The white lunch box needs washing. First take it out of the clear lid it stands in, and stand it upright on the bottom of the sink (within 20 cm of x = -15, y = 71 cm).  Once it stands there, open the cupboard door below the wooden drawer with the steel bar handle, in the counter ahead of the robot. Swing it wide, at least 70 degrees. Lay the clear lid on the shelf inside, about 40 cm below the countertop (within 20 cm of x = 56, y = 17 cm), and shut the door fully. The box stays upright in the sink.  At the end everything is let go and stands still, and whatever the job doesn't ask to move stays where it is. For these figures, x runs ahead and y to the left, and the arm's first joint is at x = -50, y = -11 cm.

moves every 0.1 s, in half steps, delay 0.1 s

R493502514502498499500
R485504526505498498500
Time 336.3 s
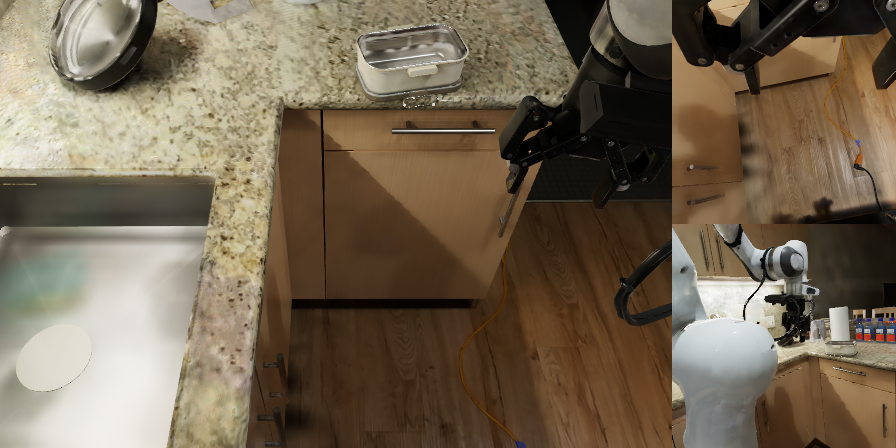C550 R559606350486599495401487511088e606505245

R465508565512494497500
R448512600519492494500
R433516630522490490500
R423520648524490490500
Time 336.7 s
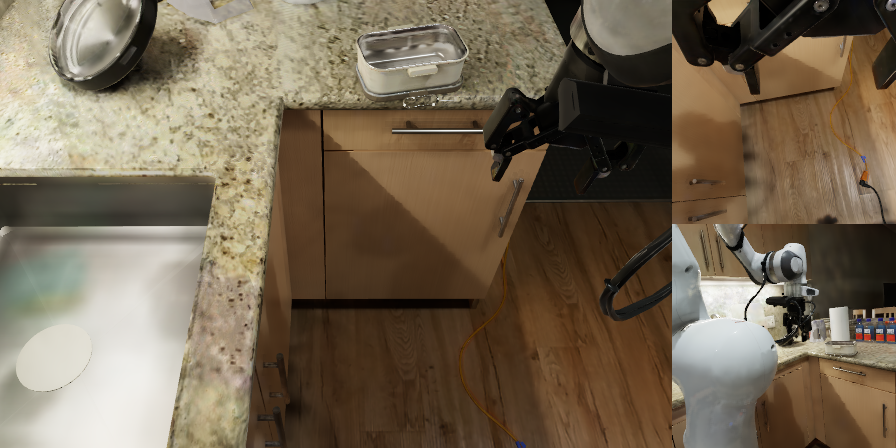C550 R555606357487599502401487507088e605505250

R418522656524490490500
R418524661524490490500
R419522663522490490500
R419520664523490492500
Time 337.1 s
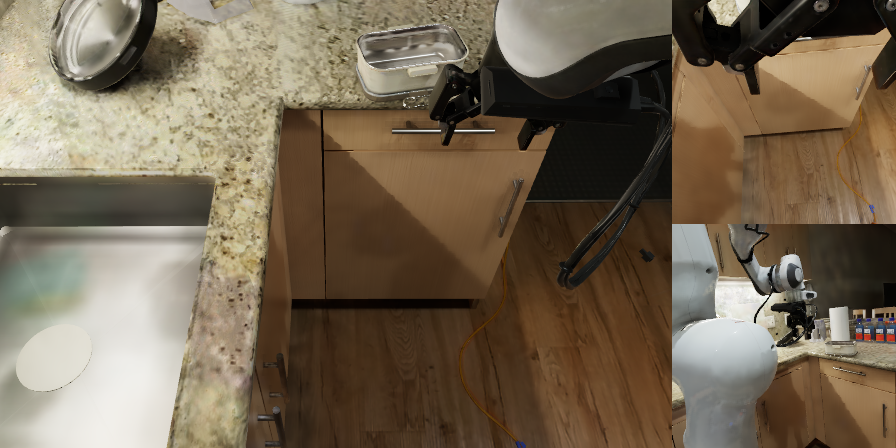C550 R543610380493598516400493498088e600506269

R419520664525490493500
R419518664525492493500
R418518656524492494500
R417518650524492494500
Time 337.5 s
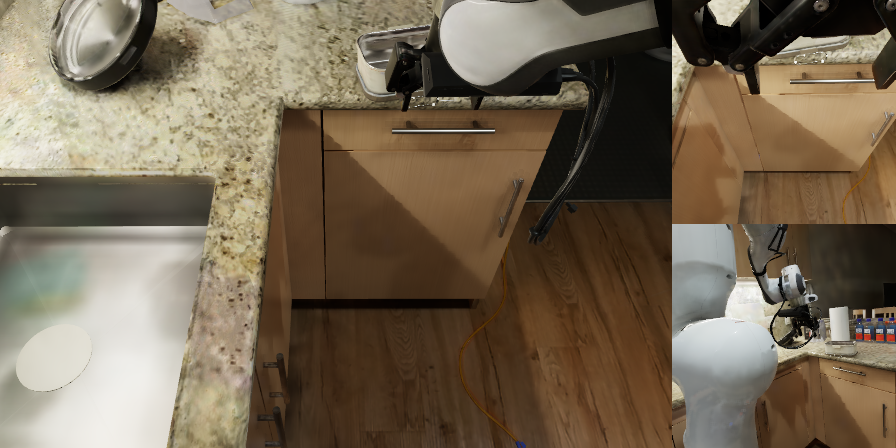C550 R532613401496596529400498492088e596511288

R420516647524492494500
R426516644524492494500
R435516645524492494500
R439518645525492493500
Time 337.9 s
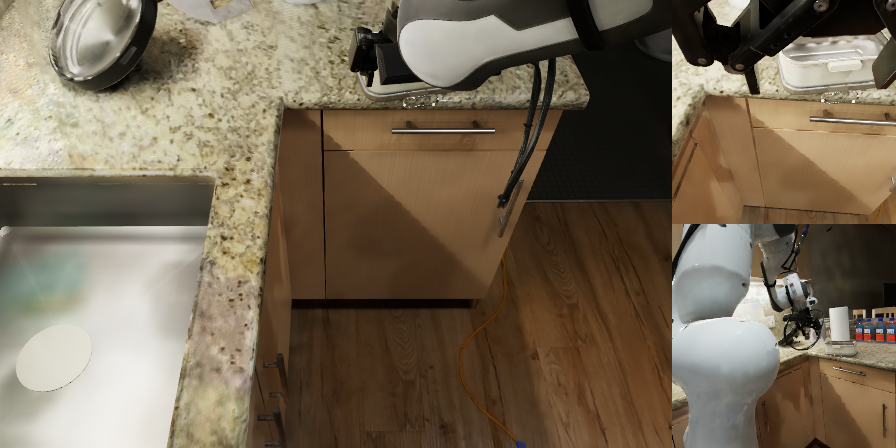C550 R523615417497593537401502487088e591519301

R449520643525494493488
R455522640525494493488
R462524632524494494475
R469522627522494495485
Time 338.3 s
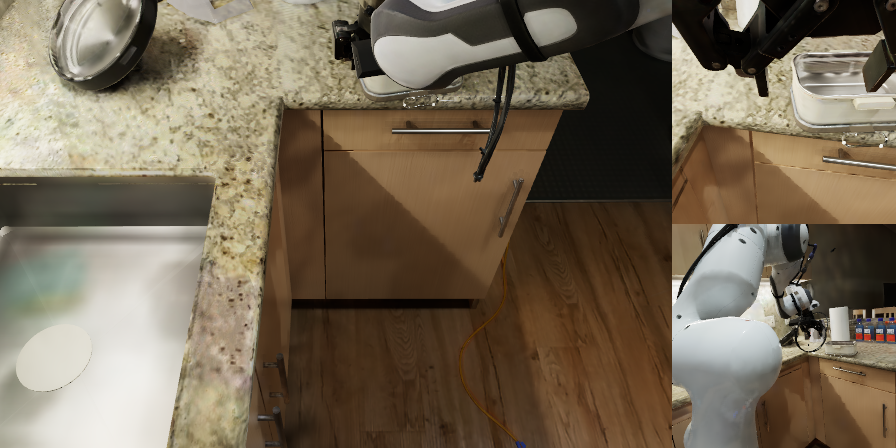C550 R517619434498588547402507483076e585529312

R477518611520494496477
R484514597517496495487
R487506575514496496488
R488500558511496495494
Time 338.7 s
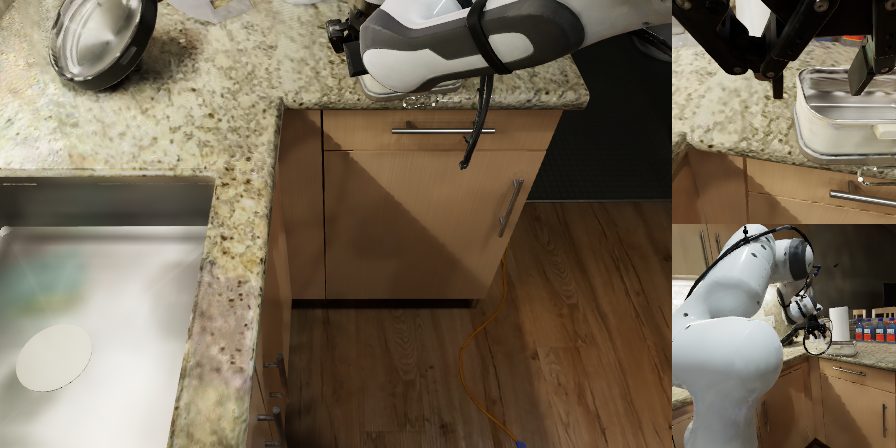C550 R515624448499585553402510482052e581540319

R490492542509496496500
R493488529507496497500
R496488521507496497500
R497488519505496496500
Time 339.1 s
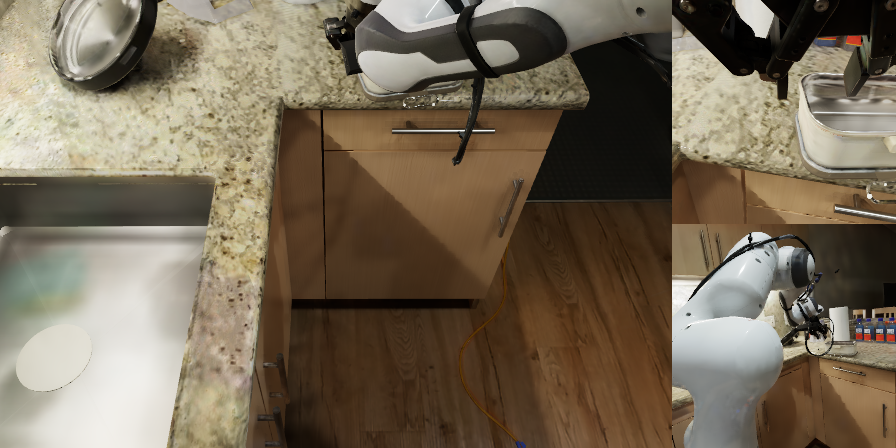C550 R514625451498584555402510482049e580543321

R498490516505496496500
R498490514505498496500
R499494512
R499496507
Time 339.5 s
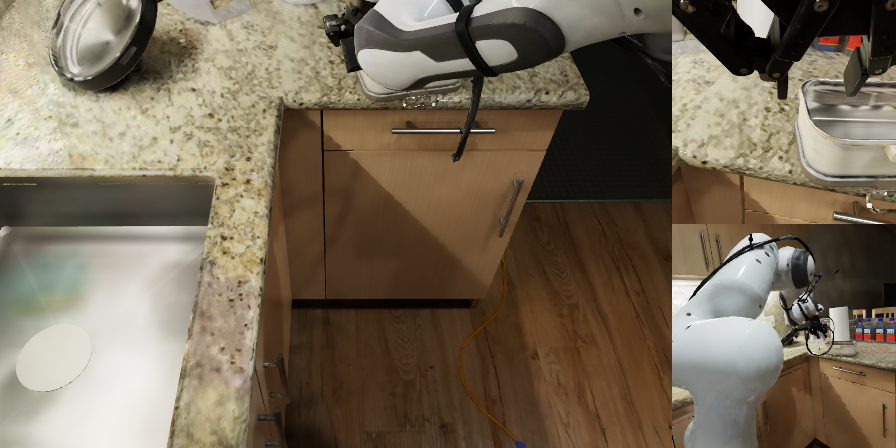C550 R514624453498583556403511481049e580544321

hold
hold
hold
R504500498
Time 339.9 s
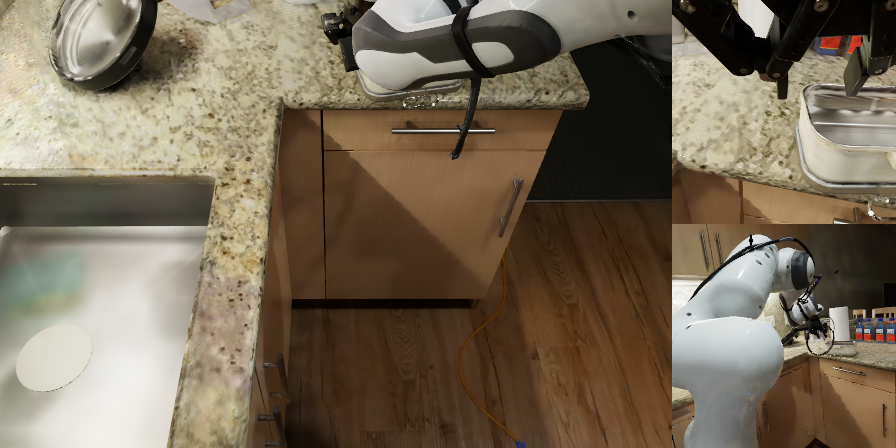C550 R513623454499582557403512480049e579545322

R504500498
R503500497
hold
hold
hold
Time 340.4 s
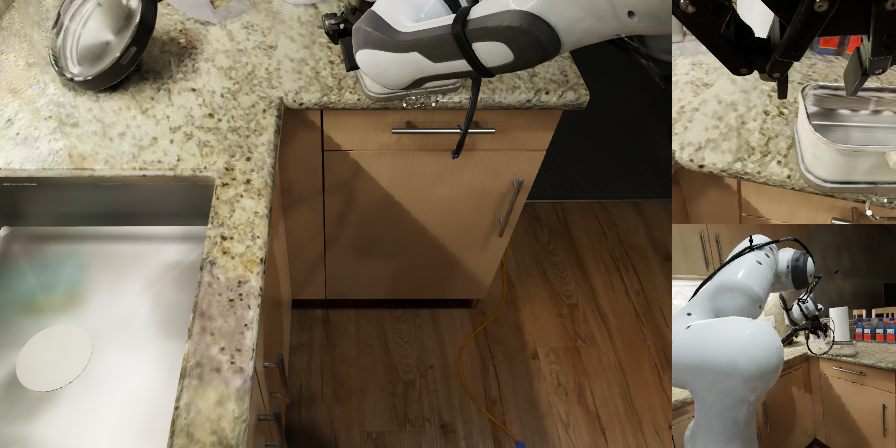C550 R514623454499583556403512481049e579545322

R499510503
R497520508500498500500
R494542520
R490562533501496502500
R489568544501496502495
R489568549503496501495
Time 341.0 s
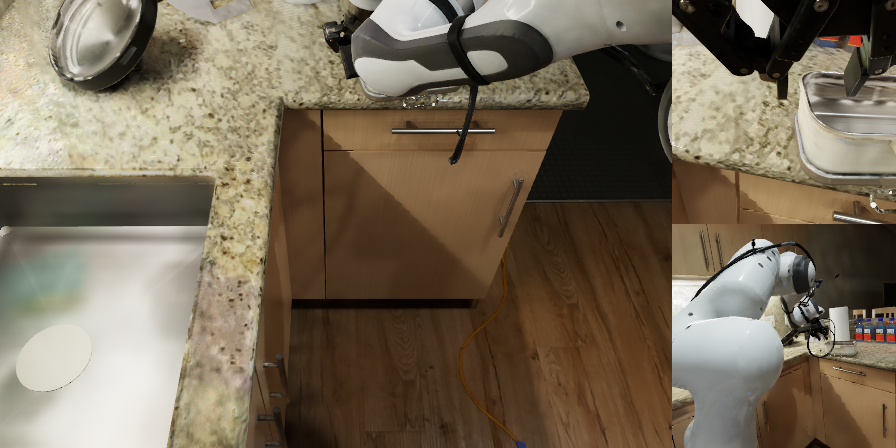C550 R514629455500583556403513480049e578549324

R487556550503496503492
R487544545503496503500
R487528536504496505500
R489518529
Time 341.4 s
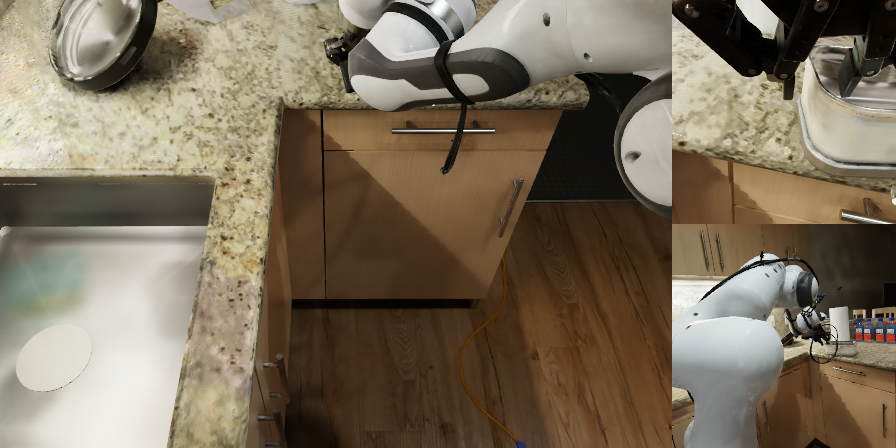C550 R514638460500583556403514480040e577558328

R489508520502498504495
R489502514502498504495
R489500509
R492500506
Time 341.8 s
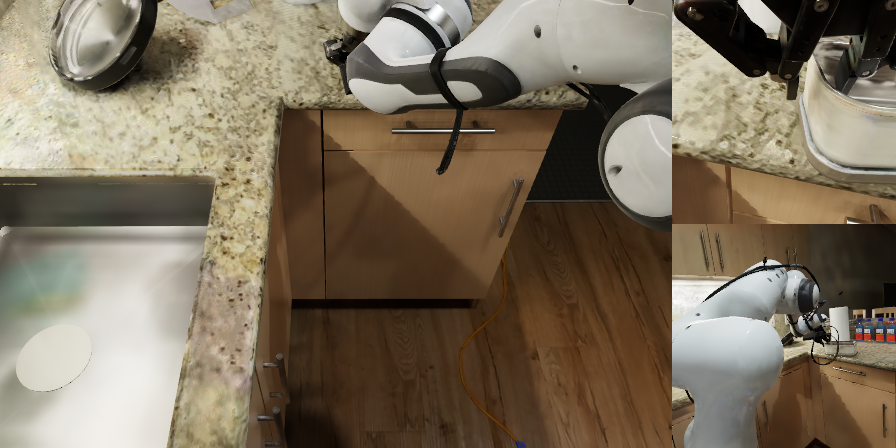C550 R513639462499582557403513479035e576562329

R493502505
R495502504
R496502502
R496502502
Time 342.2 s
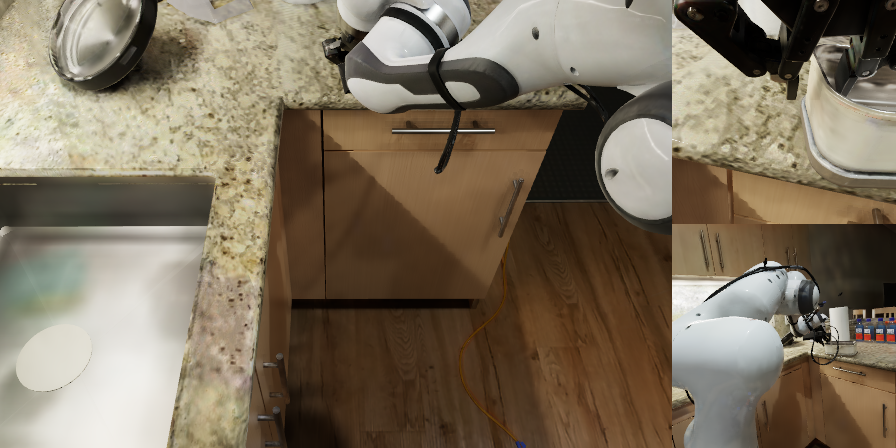C550 R513639463499582557403513479035e576563329

hold
hold
R499500498501500502494
R499500498500500500494
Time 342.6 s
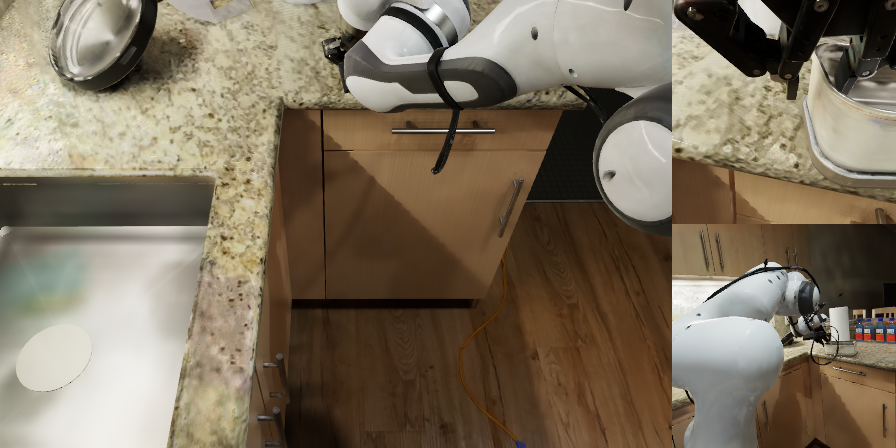C550 R512639463498583556403512479034e576563329

R499500498500500500495
hold
hold
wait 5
R500500500500500500471
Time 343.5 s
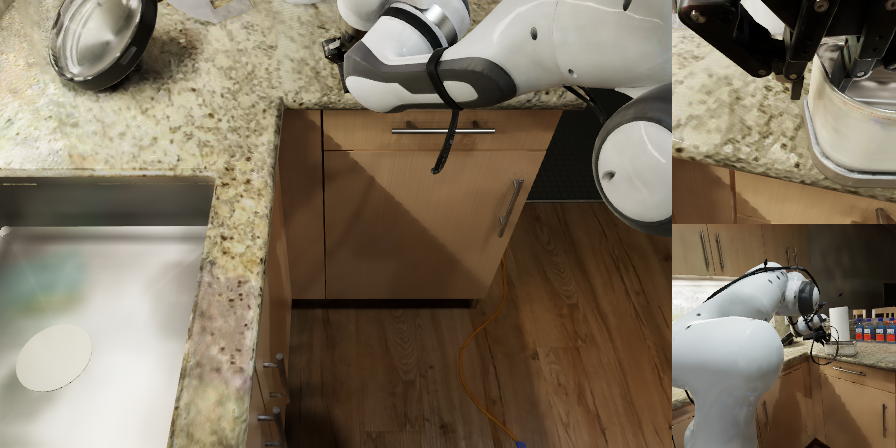C550 R512639463498583556403512479029e576563329

R500500500500500500471
R500500500500500500473
R500500500500500500483
R500500500501500502493
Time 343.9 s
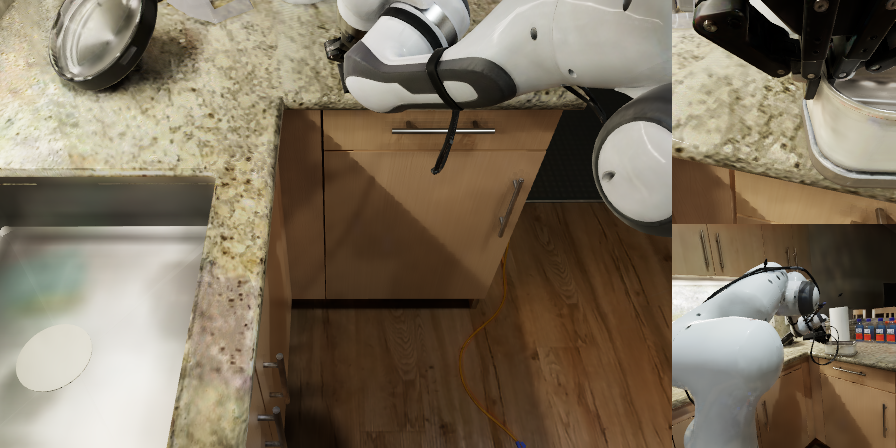C550 R512639463498583556403512479006e576563329

R499500498501500502495
R499500498501500502495
R499500498500500500495
hold
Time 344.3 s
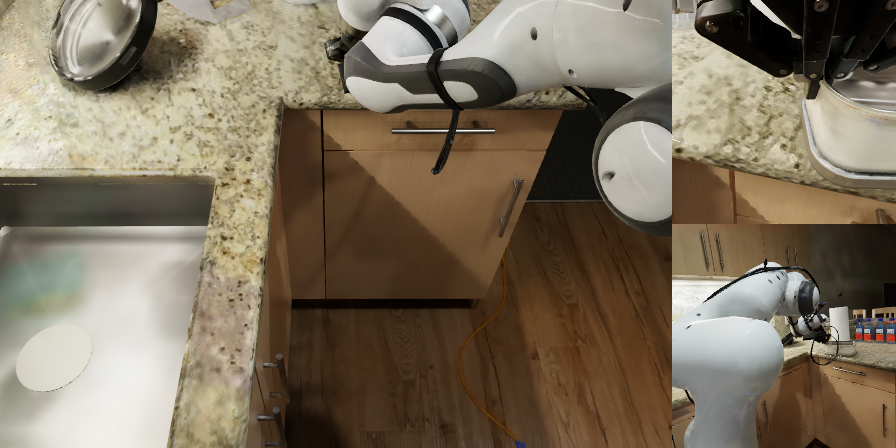C550 R512639463498582556403512479005e576563329

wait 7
R503502497500498500495
R505502496500494500495
R513504490500484500495
R521508484500476500495
R535508476497464499495
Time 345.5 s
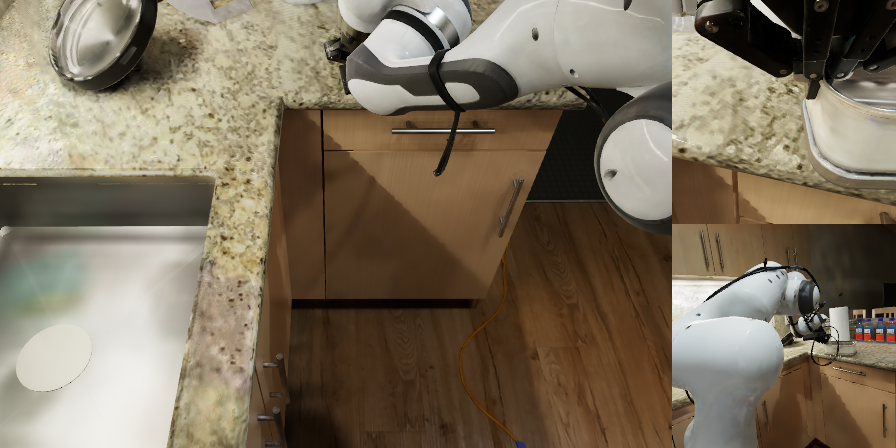C550 R512639463495582558404512476005e577562329

R545508467497456497495
R555508461494452496495
R559508455494448496495
R558508453494448496495
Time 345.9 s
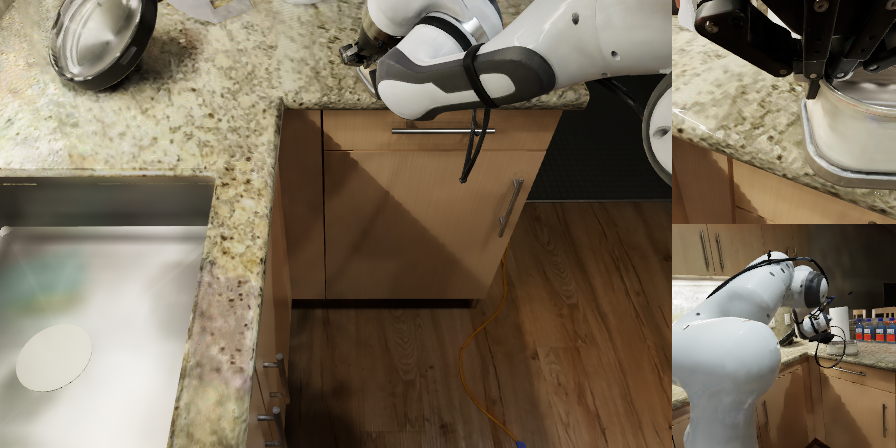C550 R516639462483581557410512457005e585557330

R556508453494448496495
R552508455496452495495
R548506459496456495495
R540506467497464497495
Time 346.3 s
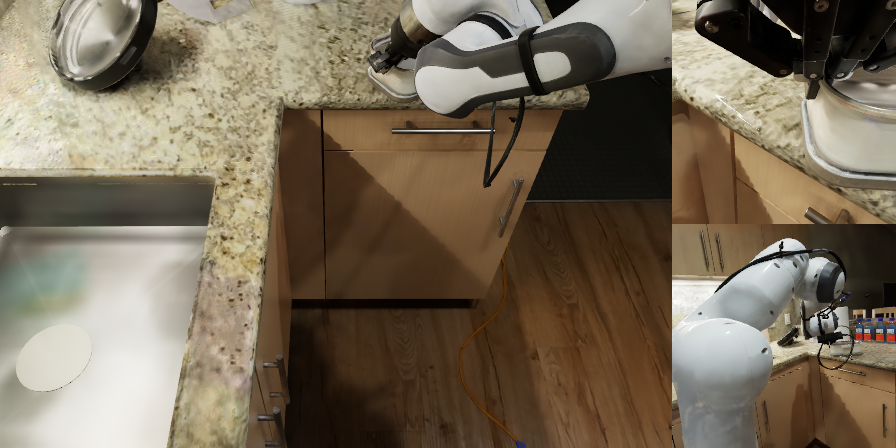C550 R524639458470581550425512435005e599552332

R535506471497470497495
R527506477497476497495
R522506481497482497495
R517506488497488497495
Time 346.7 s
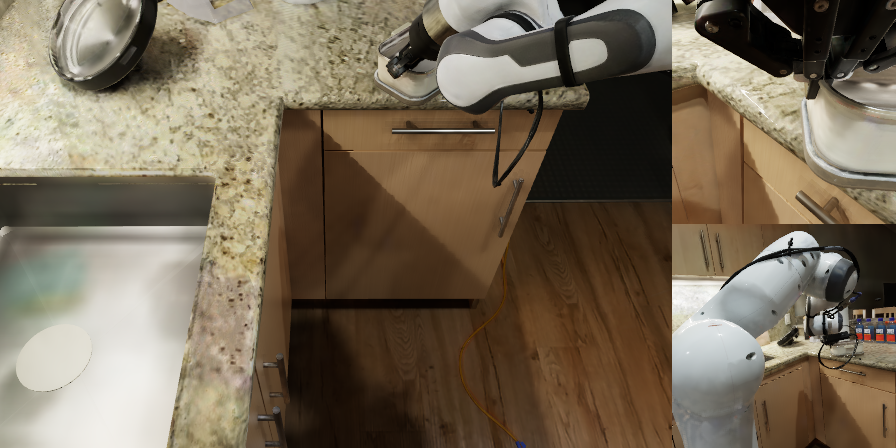C550 R527639455465581546432512427005e605551332

R514506492497492497495
R513506494497494499495
R511506495
R511506495
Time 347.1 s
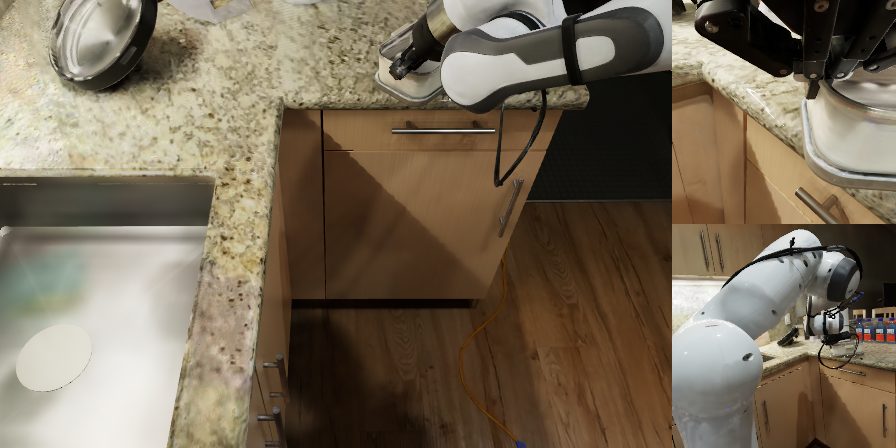C550 R527639454464582545434512426005e607551332

R511506495
R510506498
R508506499
R506506499
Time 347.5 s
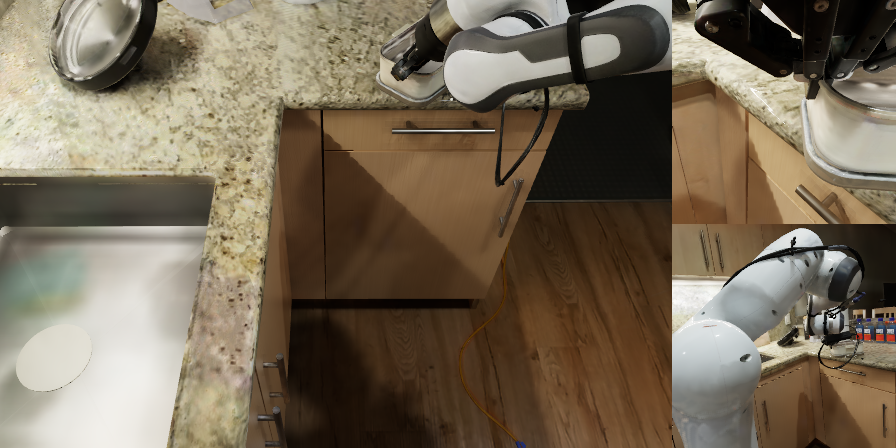C550 R528639454463582545436512424005e608551332

R504506500
R503506501
R503506501
R503506501
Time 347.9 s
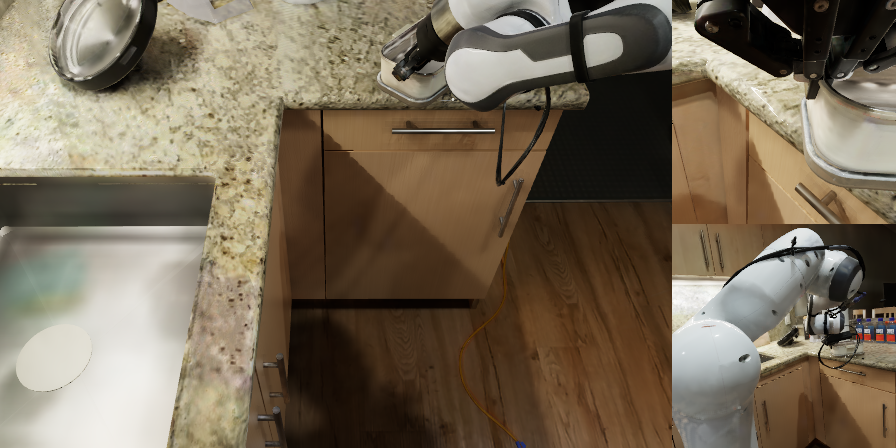C550 R528639454463582544436512424005e609551332

R503490501
R501474502
R497444497
R491414495
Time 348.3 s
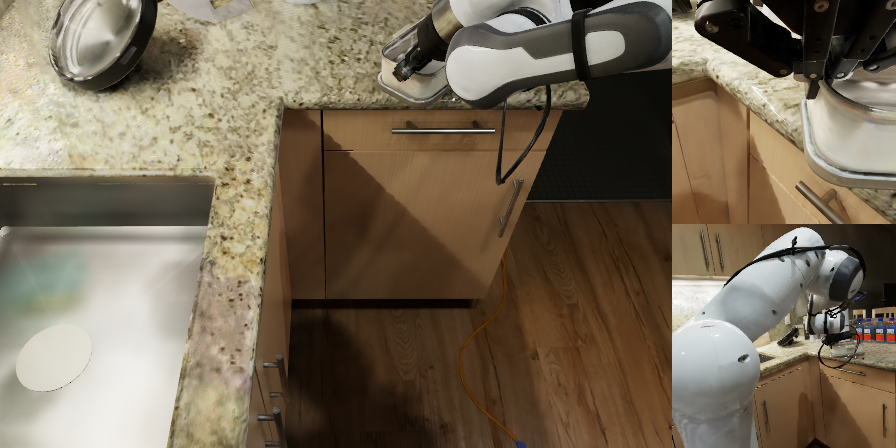C550 R529639453463583543436511424005e609550331

R478396486
R471384478
R472398475505502498495
R480416478505502498495
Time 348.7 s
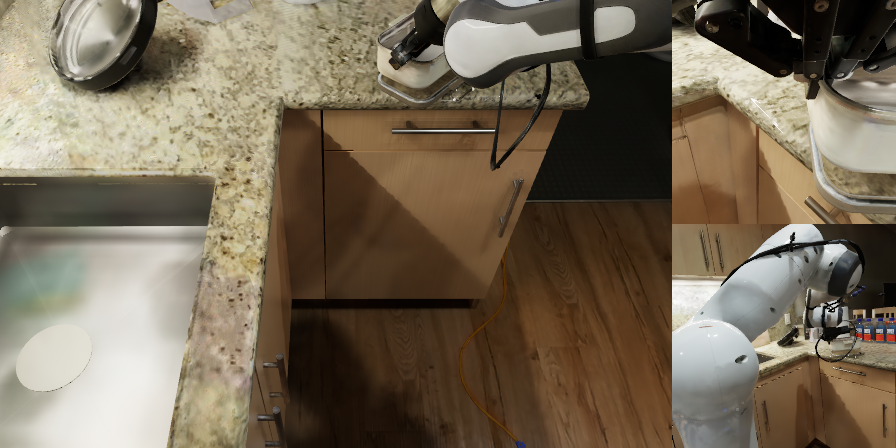C550 R525630450462583541437509423005e609546329

R490440487505504498495
R496454495506506499495
R498460501506506499495
R500462504506506499495
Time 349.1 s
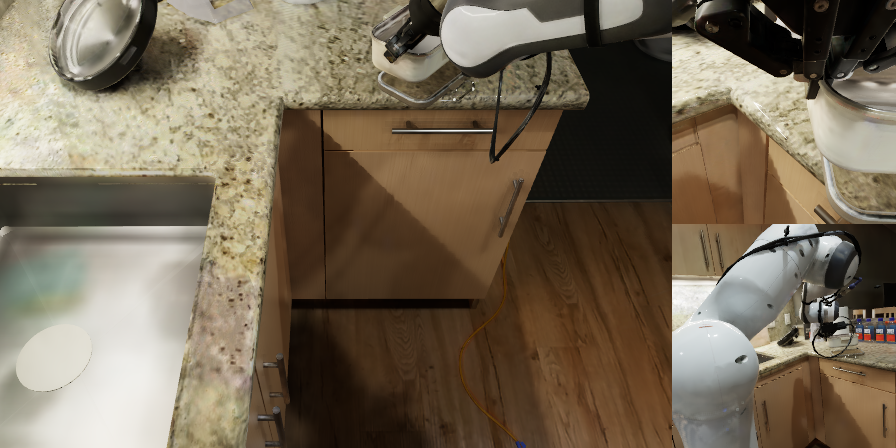C550 R524627448463584540437510423005e609543327

R501460506506506499495
R501458508506506499495
R501462506506504499495
R500474504506504499495
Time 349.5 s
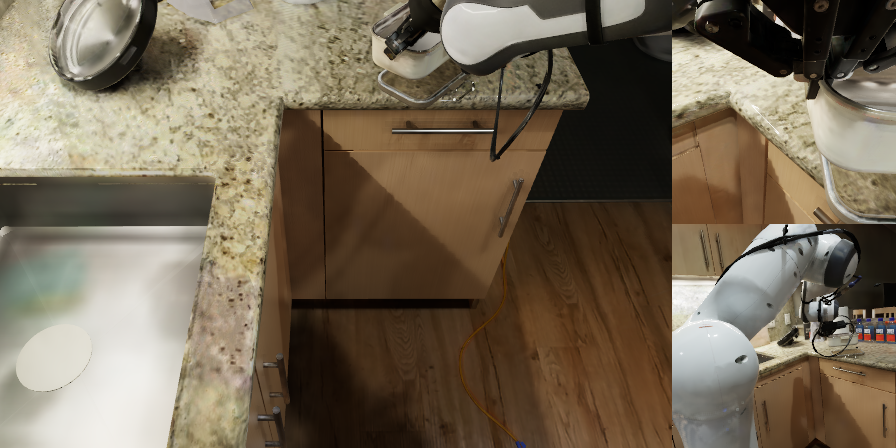C550 R524624448463583542436510424005e608542327

R501488502
hold
R496504502
R497506503
